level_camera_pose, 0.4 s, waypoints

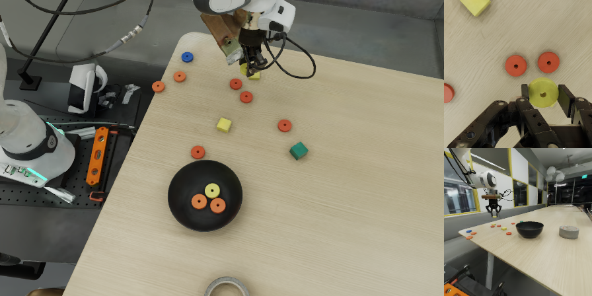R 68 631 571, -1 100 3, -43 -3 90, 36. Camera 731, 0 89 46, 100 0 0
R517658393499600503457497590036

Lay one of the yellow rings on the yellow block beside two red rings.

R526659407500600500464500593000
